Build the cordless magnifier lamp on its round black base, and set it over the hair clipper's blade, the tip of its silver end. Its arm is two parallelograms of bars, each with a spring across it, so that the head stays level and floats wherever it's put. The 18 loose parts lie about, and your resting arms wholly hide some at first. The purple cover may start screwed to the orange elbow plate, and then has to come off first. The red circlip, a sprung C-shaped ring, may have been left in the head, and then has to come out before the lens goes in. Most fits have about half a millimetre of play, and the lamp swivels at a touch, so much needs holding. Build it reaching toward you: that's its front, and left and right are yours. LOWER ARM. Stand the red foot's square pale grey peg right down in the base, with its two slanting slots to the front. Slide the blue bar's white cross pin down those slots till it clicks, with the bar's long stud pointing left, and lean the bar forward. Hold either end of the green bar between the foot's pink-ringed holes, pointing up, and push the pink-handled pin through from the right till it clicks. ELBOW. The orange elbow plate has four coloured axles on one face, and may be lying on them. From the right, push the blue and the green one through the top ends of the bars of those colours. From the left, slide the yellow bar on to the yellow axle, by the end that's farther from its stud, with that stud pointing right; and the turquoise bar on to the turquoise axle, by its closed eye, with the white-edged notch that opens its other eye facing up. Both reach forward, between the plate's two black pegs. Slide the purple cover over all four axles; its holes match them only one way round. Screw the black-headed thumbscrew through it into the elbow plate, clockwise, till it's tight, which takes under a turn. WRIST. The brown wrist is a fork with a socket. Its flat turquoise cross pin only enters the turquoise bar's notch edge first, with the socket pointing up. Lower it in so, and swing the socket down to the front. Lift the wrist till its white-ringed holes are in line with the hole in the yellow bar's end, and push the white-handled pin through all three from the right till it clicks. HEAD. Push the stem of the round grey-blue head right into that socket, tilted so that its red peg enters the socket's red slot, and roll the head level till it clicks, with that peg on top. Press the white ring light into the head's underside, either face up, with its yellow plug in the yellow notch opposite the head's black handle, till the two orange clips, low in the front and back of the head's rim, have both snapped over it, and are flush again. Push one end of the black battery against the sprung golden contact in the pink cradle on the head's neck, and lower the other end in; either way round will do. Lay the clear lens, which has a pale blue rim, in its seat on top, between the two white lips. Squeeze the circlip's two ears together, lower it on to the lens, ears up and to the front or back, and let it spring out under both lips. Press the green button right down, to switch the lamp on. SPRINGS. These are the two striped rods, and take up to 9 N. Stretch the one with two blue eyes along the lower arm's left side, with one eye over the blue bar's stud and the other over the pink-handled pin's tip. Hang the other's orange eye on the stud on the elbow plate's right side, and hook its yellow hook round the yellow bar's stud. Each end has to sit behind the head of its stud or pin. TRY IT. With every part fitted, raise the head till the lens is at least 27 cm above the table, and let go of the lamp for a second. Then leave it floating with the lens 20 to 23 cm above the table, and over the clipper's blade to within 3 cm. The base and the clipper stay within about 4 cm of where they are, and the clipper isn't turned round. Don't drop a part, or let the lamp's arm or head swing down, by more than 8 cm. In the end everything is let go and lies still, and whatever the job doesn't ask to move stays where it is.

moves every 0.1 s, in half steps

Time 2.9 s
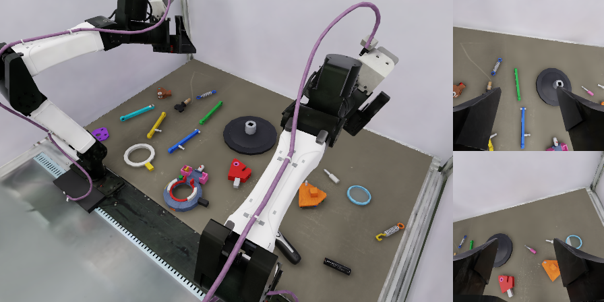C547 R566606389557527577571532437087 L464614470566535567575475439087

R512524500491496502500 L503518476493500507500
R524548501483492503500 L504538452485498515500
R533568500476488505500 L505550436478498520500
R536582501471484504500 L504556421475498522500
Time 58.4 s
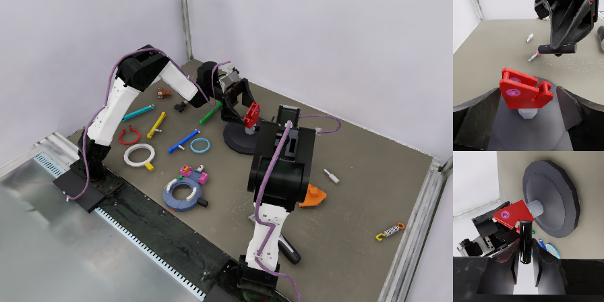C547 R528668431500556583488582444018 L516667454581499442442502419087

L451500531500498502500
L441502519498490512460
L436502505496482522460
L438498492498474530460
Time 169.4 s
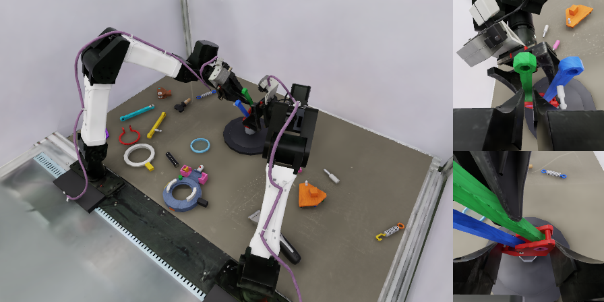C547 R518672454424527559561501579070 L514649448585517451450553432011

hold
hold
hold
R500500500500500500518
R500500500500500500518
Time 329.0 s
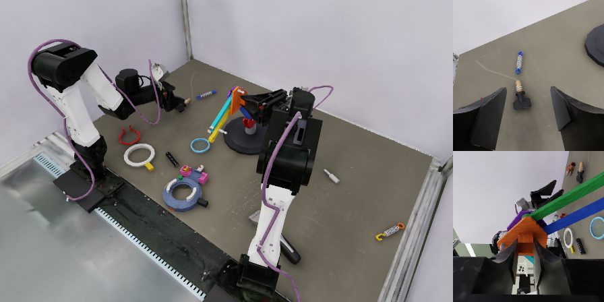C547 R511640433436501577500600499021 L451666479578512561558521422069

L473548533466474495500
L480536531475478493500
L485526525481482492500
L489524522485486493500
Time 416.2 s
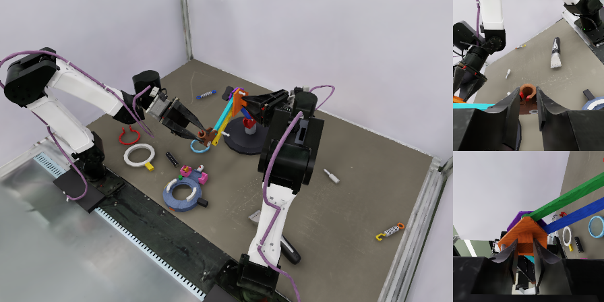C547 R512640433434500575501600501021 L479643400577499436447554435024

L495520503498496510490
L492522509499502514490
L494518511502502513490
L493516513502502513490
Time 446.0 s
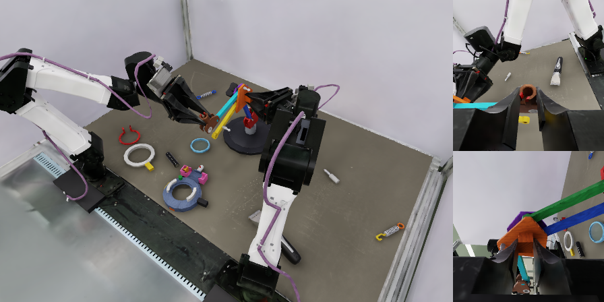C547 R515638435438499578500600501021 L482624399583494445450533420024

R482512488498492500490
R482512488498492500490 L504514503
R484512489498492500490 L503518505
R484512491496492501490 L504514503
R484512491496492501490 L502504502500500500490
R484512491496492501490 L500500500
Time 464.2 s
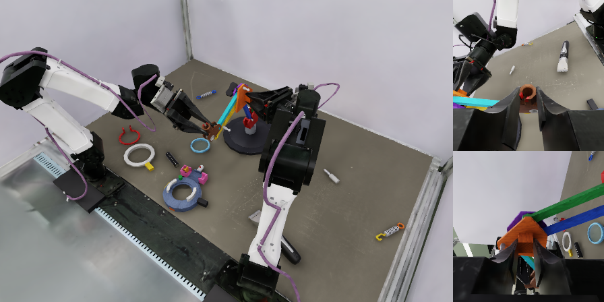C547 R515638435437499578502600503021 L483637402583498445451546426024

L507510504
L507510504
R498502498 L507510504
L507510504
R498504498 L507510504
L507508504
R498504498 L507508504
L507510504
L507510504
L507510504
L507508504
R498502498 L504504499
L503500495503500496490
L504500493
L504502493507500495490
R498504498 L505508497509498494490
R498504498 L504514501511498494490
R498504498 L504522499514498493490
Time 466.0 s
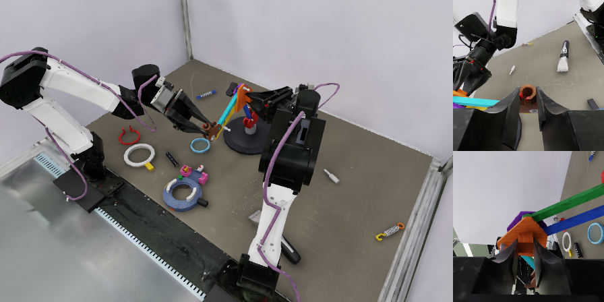C547 R515638435438499578502600503021 L483637402583498444452547426024

R498502498 L504528499516498493490
R496504497 L505528503506496499490
R496504497 L507526507497496505490
R496504497 L508522510489496512490
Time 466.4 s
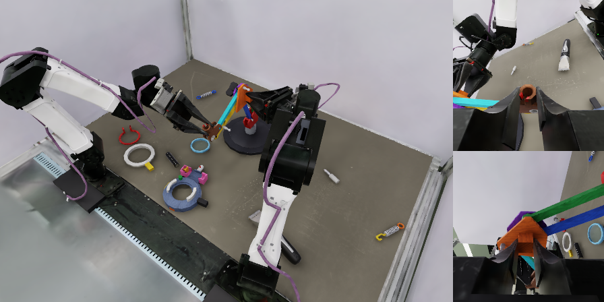C547 R515638435438499578502600503021 L483637402583498444452549427024

R496504497 L510520510482496517490
R496504497 L509524508489496512490
R496504497 L507528504499496506490
R496504497 L508530502503496505490
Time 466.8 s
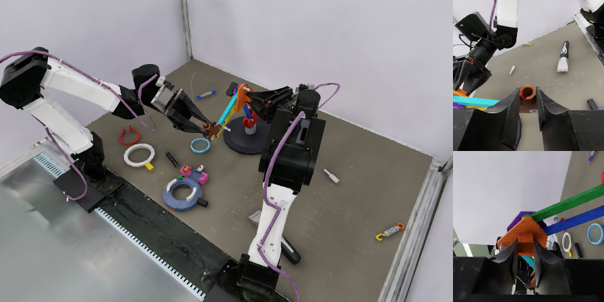C547 R515638435438499578502600503021 L483637402583498444451546426024

R496504497 L507530504503496505490
R496504497 L507530504503496505490
R496504497 L507528504503496505490
R496504497 L507530504503496505490
R496504497 L507530504501496504490
R496504497 L507530504503496505490
R496504497 L507528504503496505490
R496504497 L507530504503496505490
R496504497 L507530504501496504490
R496504497 L507530504503496505490
R496504497 L507530504503496505490
R496504497 L507530504503496505490
R496504497 L504516499506498499490
R496504497 L501504496510500492490
R496504497 L499506494515500487490
R496504497 L498508491522500484490
R496504497 L498512489527500479490
R496504497 L498514489531500476490
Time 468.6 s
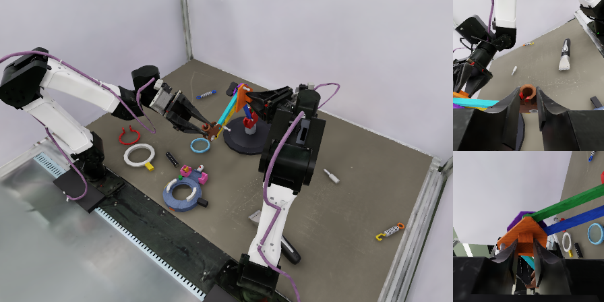C547 R515638435438499578502600503021 L482638402583498444453552429024

R496504497 L500512490525498478490
R496504497 L502508492518498483490
R496504497 L503506495513498488490
R496504497 L503506496508496491490
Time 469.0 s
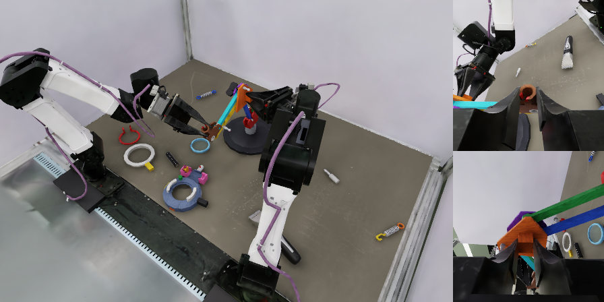C547 R515638435438499578502600503021 L482639401582497443455558433024

R496504497 L503506496508496491490
R496504497 L503506496507496493490
R496504497 L503506496507496493490
R496504497 L503506496507496493490
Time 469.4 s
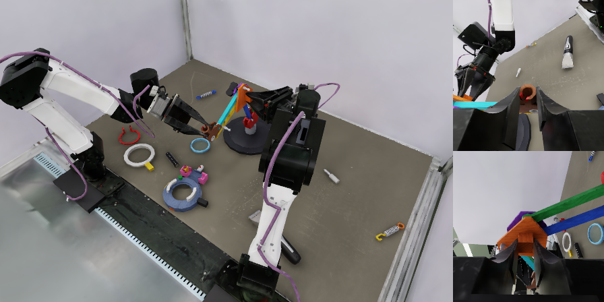C547 R515638435438499578502600503021 L482639401582497443455559433024

R496504497 L503506496507496493490
R496504497 L505506497506496493490
R496504497 L503506496506496493490
R496504497 L503506496506496493490
R496504497 L503506496506496493490
R496504497 L502504500503498496490
R496504497 L501504504500500500490
R496504497 L503508507500498502490
R496504497 L504514509
R496504497 L505520507497498505490
R496504497 L503528505496500507490
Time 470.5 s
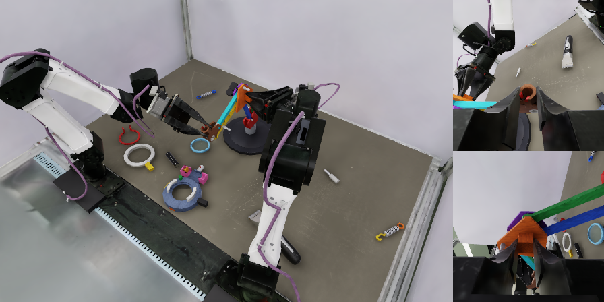C547 R515638435438499578502600503021 L482639401582497442455559433024

R496504497 L504528503494500509490
R496504497 L504528503494500511490
R496504497 L505526505494498511490
R496504497 L505524507494496509490
R496504497 L508520510494494507490
R496504497 L510516512497494505490
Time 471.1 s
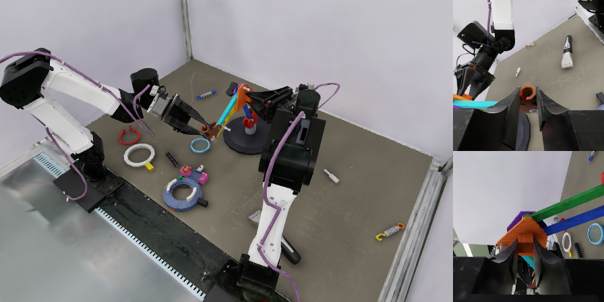C547 R515638435438499578502600503021 L482639402582497442454558433024

R496504497 L509512514497492504490
R496504497 L511510517498492502490
R496504497 L510512510497494504490
R496504497 L507514506497496504490
R496504497 L506516501497498505490
R496504497 L506516501
R496504497 L506516501
R496504497 L506516501
R496504497 L506516501
R496504497 L506516501
R496504497 L506516501
R496504497 L506514501
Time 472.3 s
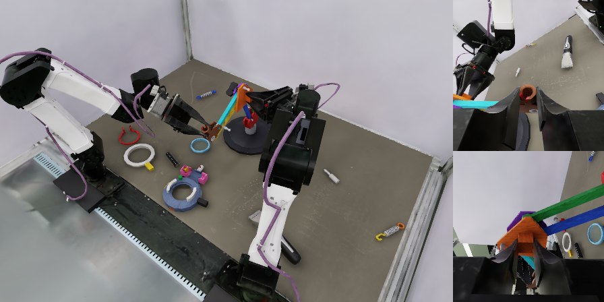C547 R515638435438499578502600503021 L482639402582497442454558433024

R496504497 L506514501
R496504497 L506514501
R496504497 L504514501
R496504497 L504514501
R496504497 L504514501
R496504497 L504514501
R496504497 L504514501
R496504497 L504514501
R496504497 L504506501500498502490
R496504497 L502500500500498500490
R496504497 L504498499
R496504497 L505498497
R496504497 L507498497
R496504497 L507498497
R496504497 L507498497
R496504497 L507498497
R496504497 L507498497
R496504497 L507498497
R496504497 L507498497
R496504497 L507498497
R496504497 L507498497
R496504497 L507498497
R496504497 L507498495
R496504497 L507498497
R496504497 L507498497
R496504497 L507498497
R496504497 L507498497
R496504497 L507498497
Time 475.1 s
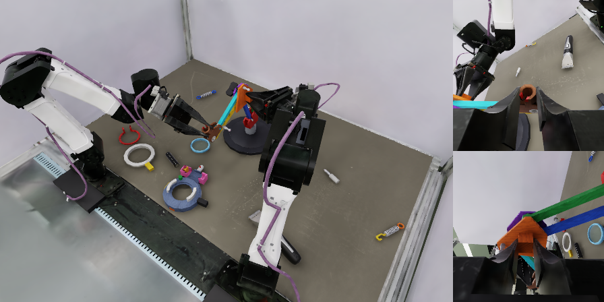C547 R515638435438499578502600503021 L482639401582497443455558432024

R496504497 L504498499
R496504497
R496504497
R496504497
R496504497 L502502500
R496504497 L504504501
R496504497 L503506505500500502490
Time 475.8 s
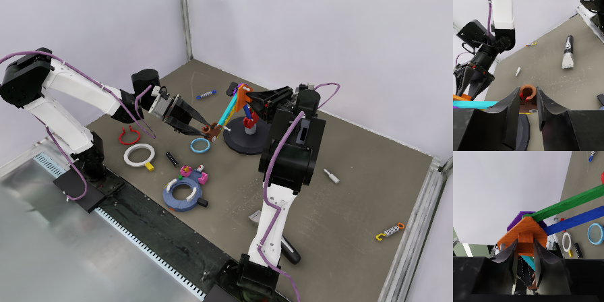C547 R515638435438499578502600503021 L483639401582498443455558432024

R496504497 L504510509498498502490
R496504497 L503514507497500505490
R496504497 L503518507494500507490
R496504497 L502514509494498509490
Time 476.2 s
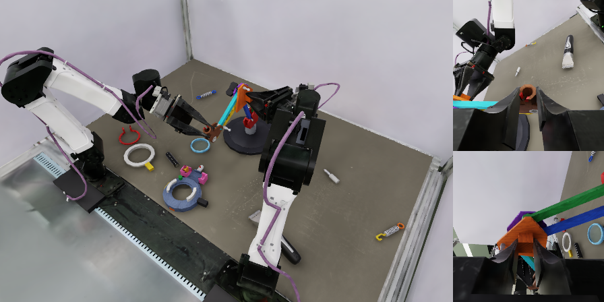C547 R515638435438499578502600503021 L483640401582498443455557432024

R496504497 L502512511492496509490
R496504497 L501510506493498507490
R496504497 L499510504495500505490
R496504497 L499510504497500505490
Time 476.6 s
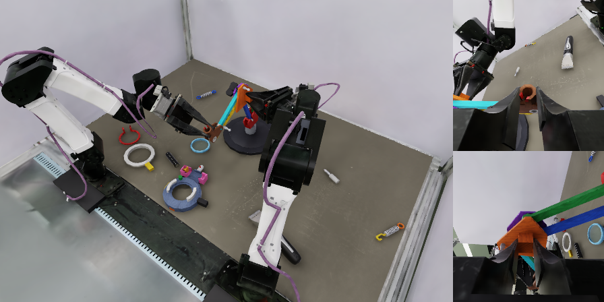C547 R515638435438499578502600503021 L483639402583498444454556431024

R496504497 L499510504
R496504497 L499510504
R496504497 L499510504
R496504497 L499510504
R496504497 L499510504
R496504497 L499510504
R496504497 L499510504
R496504497 L499510504
R496504497 L499510504
R496504497 L499510504
R496504497 L499510504
R496504497 L499510504
R496504497 L499512506502498500490
R496504497 L498514508509496496490
R496504497 L497516505516498491490
R496504497 L496520501521498488490
R496504497 L496522501526498483490
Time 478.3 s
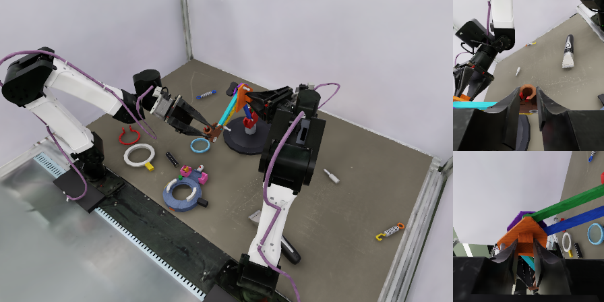C547 R515638435438499578502600503021 L483640401582498443455559433024

R496504497 L494522501529498479490
R496504497 L494522501531498478490
R496504497 L494522501533498476490
R496504497 L494522501533498476490
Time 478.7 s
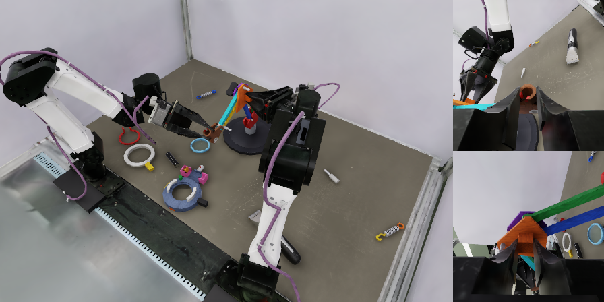C547 R515638435438499578502600503021 L483642401581498442460570441024

R496504497 L494522501534498474490
R496504497 L494518501534498474490
R496504497 L492516500534498474490
R496504497 L490514498534498474490
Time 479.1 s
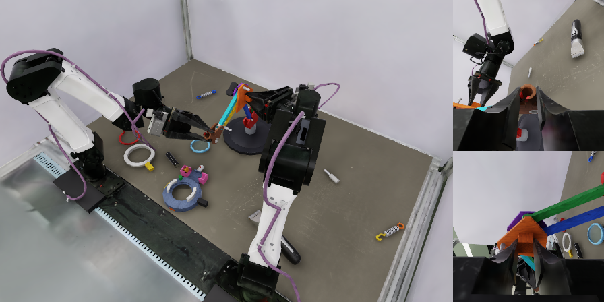C547 R515638435438499578502600503021 L483644400581498442466580451024

R496504497 L490512498534498474490
R496504497 L490508498525498478490
R496504497 L492504498518500483490
R496504497 L492500500513500486490
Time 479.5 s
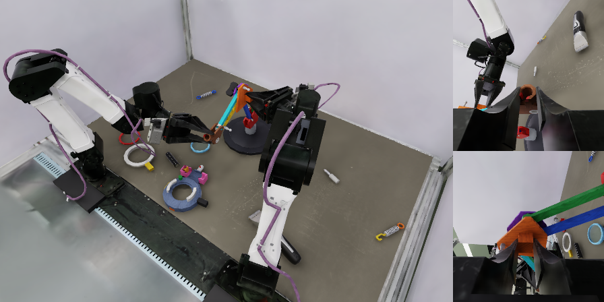C547 R515638435438499578502600503021 L483646400581499442471586458024

R496504497 L492498500509500487490
R496504497 L490498500508500489490
R496504497 L490498500506500489490
R496504497 L490498500506500491490
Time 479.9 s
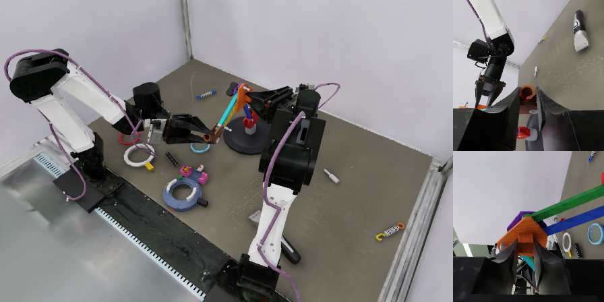C547 R515638435438499578502600503021 L483646400581498441472587459024

R496504497 L490498500506500491490
R496504497 L490498500506500491490
R496504497 L490498500506500491490
R496504497 L490498500506500491490
R496504497 L490498500506500491490
R496504497 L490498500506500491490
R496504497 L495496497504496493490
R496504497 L499496494501492494490
R496504497 L497496493509492487490
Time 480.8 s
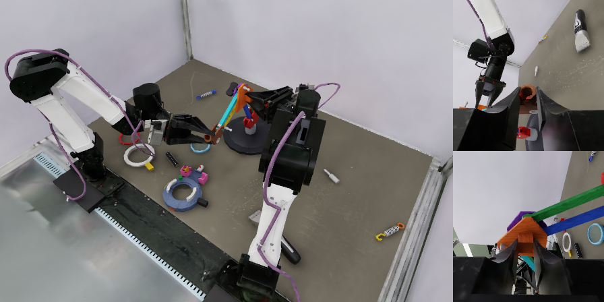C547 R515638435438499578502600503021 L483646399582498443473587459024

R496504497 L493498494516494483490
R496504497 L487498495522498480490
R496504497 L487498495527500477490
R496504497 L487500495529500475490
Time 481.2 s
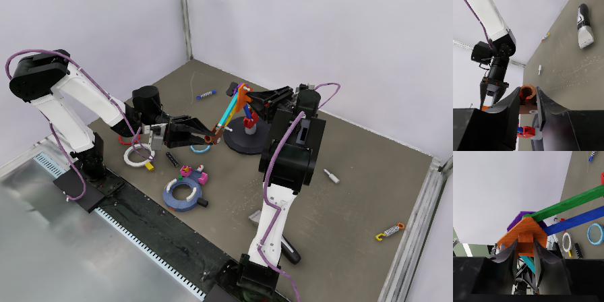C547 R515638435438499578502600503021 L483647399583498444478591465024

R496504497 L486500497530500473490
R496504497 L488502500530500471490
R496504497 L487504502530500471490
R496504497 L489504502530500471490
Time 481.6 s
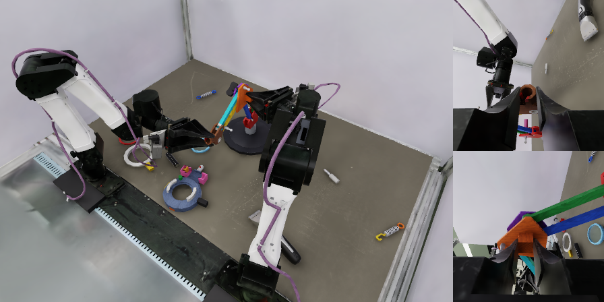C547 R515638435438499578502600503021 L483649399582498443486596476024

R496504497 L489502502530502471490
R496504497 L489502504530502473490
R495504497 L489500504530502473490
R495504497 L487496502523502478490
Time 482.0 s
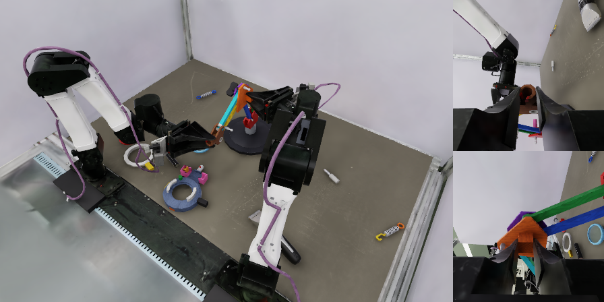C547 R515638435438499578502600503021 L484652399582498443494599488024

R495504497 L485492501516502483490
R495504497 L484490501509502487490
R495504497 L484488501506502489490
R495504497 L484488501504502489490
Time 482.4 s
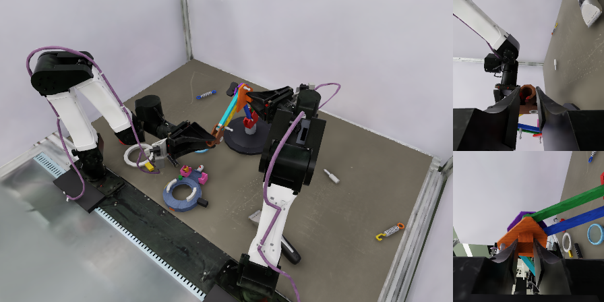C547 R515638435438499579502600503021 L484652399582498443497600492024

R495504497 L484488501504502491490
R495504497 L484488501502502490490
R495504497 L484490501502502490490
R495504497 L484490501502502492490
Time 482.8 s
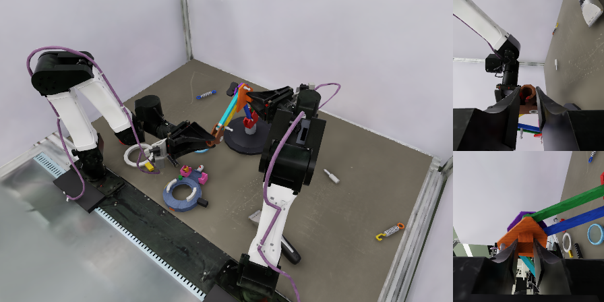C547 R515638435438499579502600503021 L484652399582498443498600493024

R495504497 L485490501502502492490
R495504497 L485490501502502492490
R495506497 L485490501502502492490
R495504497 L485490501502502492490
R495504497 L485490501502502492490
R495504497 L490492498503502495490
R495504497 L495496495505500495490
R495504497 L499496494505500495490
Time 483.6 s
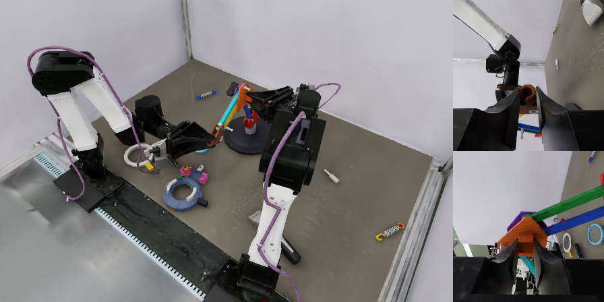C547 R515638435438499579502600503021 L484652399582498443498600494024

R495506497 L497496493507500493490
R495506497 L496494491508500491490
R495504497 L493494493506500491490
R493504496 L493494493504502493490
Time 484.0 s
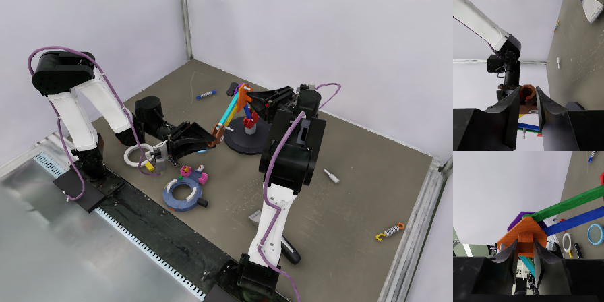C547 R515638435438499579502600503021 L485652399583498444500600496024

R493506496 L491492492503502495490
R493506496 L491492492501502494490
R493506496 L491492492
R493506496 L491492494
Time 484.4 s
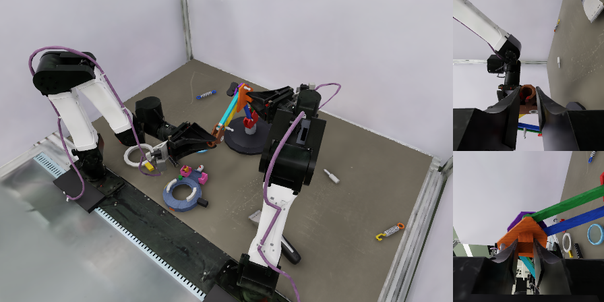C547 R515638435438499579502600503021 L485652399583498444500600497024

R493504496 L491492494
R493506496 L491492494
R493506496 L491492494
R493506496 L491492494
R493506496 L491492494
R493506496 L491492494
R493506496 L491492494
R493506496 L491492494
R493506496 L491492494
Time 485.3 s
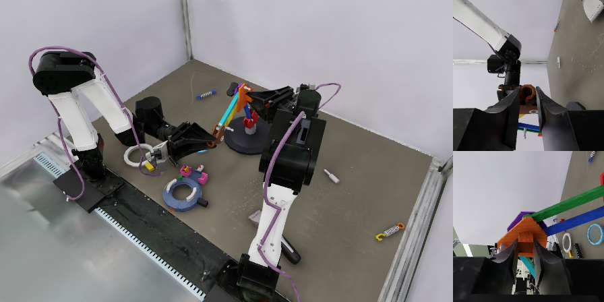C547 R515638435438499579502600503021 L485652399583498444500600497024

R493506496 L491492494
R493506496 L491492494
R493506496 L491492494
R493506496 L491492494
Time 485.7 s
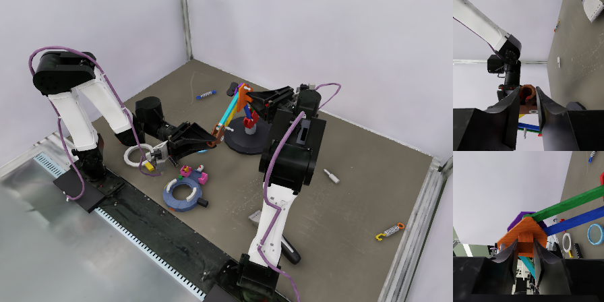C547 R515638435438499579502600503021 L485652399583498444500600497024

R493506496 L491492494
R493506496 L491492494
R493506496 L491492494
R493506496 L491492494
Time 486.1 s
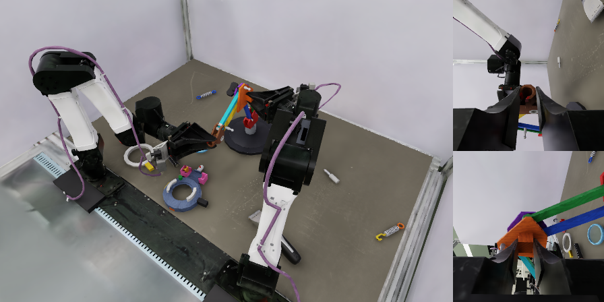C547 R515638435438499579502600503021 L485652399583498444500600497024

R493506496 L489490492
R493506496 L489488492
R493506496 L487486491
R493506496 L488484489
R493506496 L488484489
R493506496 L487484491
R493506496 L487486491501504496490
R493506496 L487486491501504496490
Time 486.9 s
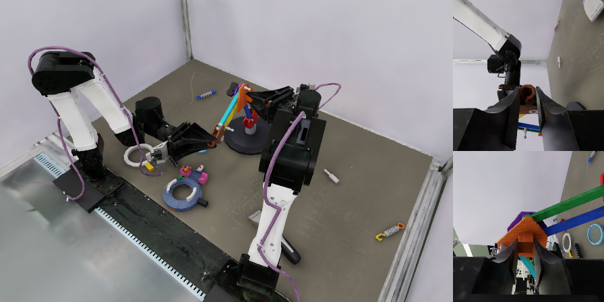C547 R515638435438499579502600503021 L485652399583498445500600498024

R493506496 L487486491499504496490
R493506496 L487486491499504496490
R493506496 L487488491
R493506496 L487488491
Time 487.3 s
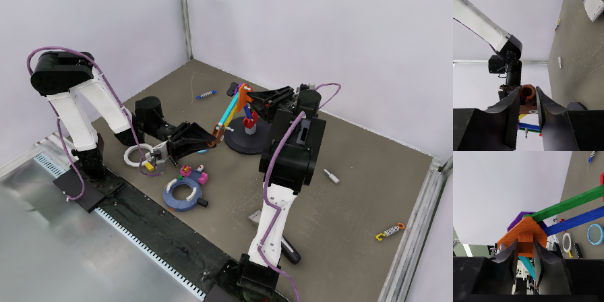C547 R515638435438499579502600503021 L485652398583498444501600498024

R493506496 L489490492
R493506496 L489492494
R493506496 L489492494
R493504496 L489492494
R493506496 L489492494
R493506496 L489492494
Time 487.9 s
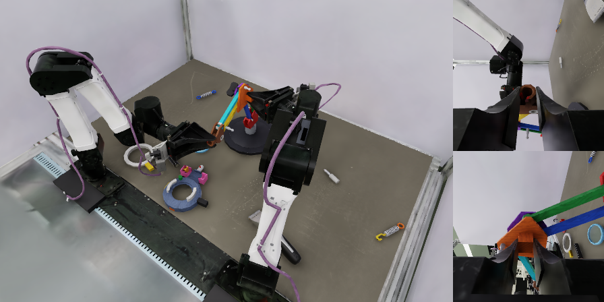C547 R516638435438499579502600503021 L485651398583498444502600498024

R493506496 L489494494
R493506496 L489496494
R493506496 L491496496
R493506496 L491498496
R493506496 L491498496
R493506496 L491498496
R493506496 L491498496
R493506496 L491498496
R493506496 L491498496
R493506496 L491498496
R493506496 L491498496
R496502499498498500490 L491498496
R500500500500500500490 L491498496
R500500500500500500518 L491498496
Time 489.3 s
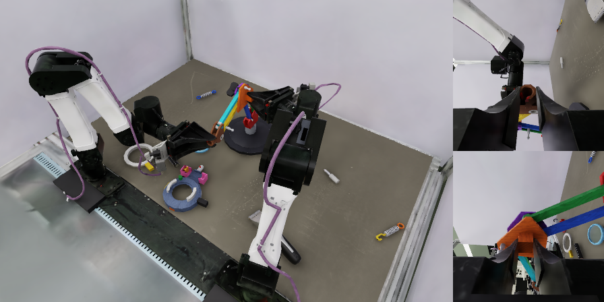C547 R516638435438499579502600503021 L484651398583497444502600498024

R500500500500500500518 L491498496
R500500500500500500517 L491498496
R508494510499508504500 L486526479496512511490
R513490517499512504500 L486548467494518519490
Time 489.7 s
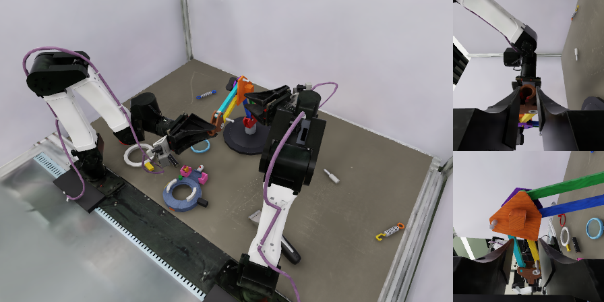C547 R513639432433500574504600504038 L485645401586490450512599501024

R514490519499514506500 L486548467494518519490
R513490517499512506500 L486548471494518519490
R513490515499510504500 L487544475494516519490
R510492510500508502500 L490540478494514517490
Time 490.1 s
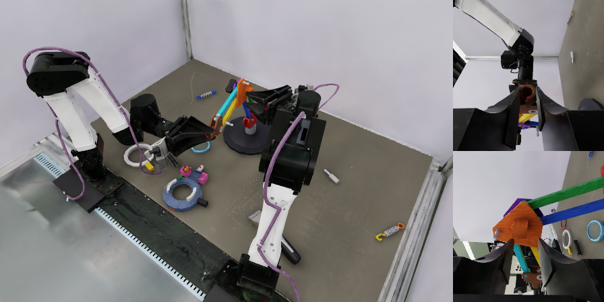C547 R515638434436500577502600502038 L484647400585493447509600500024

R507492507 L495532485495510515490
R503494505 L498522491496506509490
R502494502 L499514496499502506490
R500494500 L500504500
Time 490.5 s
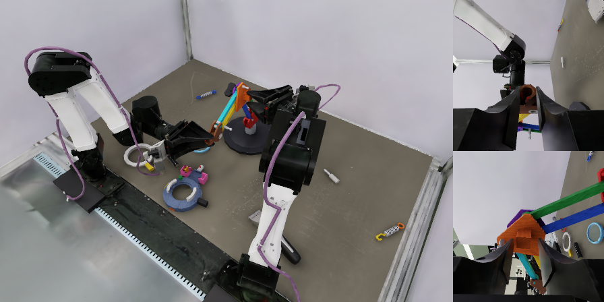C547 R515638435438500579501600502038 L483650398583497444503600498024

R498494500
R498494500 L502494500
R498494500 L502492502
R498494500 L502490500
R498494500 L502490500
R498494500 L502490500
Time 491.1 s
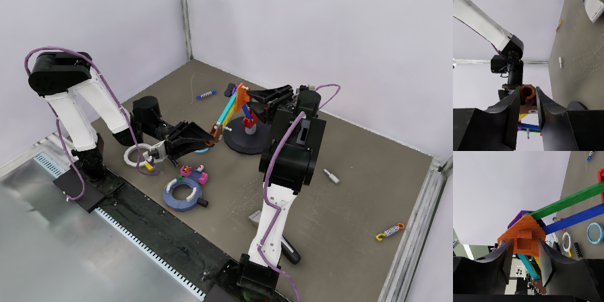C547 R515638435438499579502600502038 L483651398583497444502600497024

R498496500 L500492500
R498498498 L500492500
R500498498 L500492500
L500492500
R517500479 L500492500
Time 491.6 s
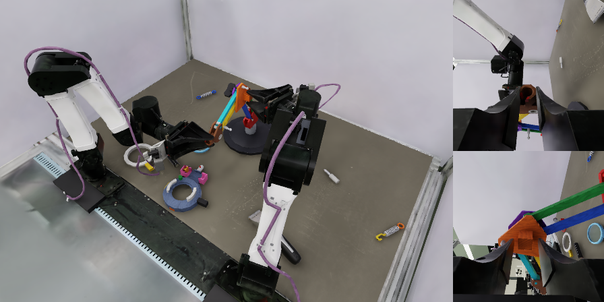C547 R515638435438499578502600502038 L483651398583497444502600498024

R533502460 L500494500
R554514446502498488500 L502496500
R570526437506498479500
R565528440509498475500
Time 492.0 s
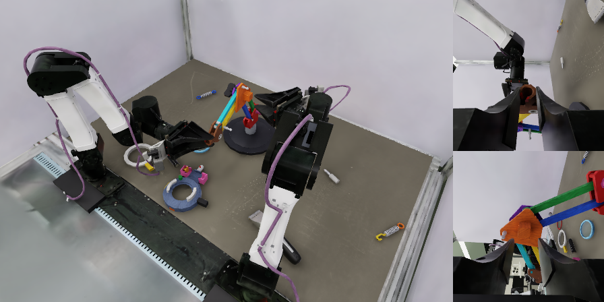C547 R523639430438501579507600504038 L483650398583497444503600498024

R560544445511494467500
R556556446510490461500
R559564449511488455500
R567562450514488452500
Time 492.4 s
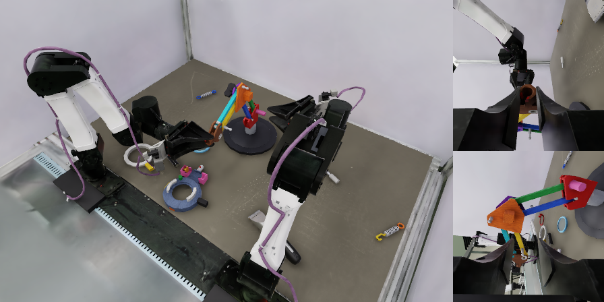C547 R533646424437508577524597509038 L483650398583497444503600498024

R568554455519486449500
R566558454519486449500
R563566450516484452500
R562578447511484455500
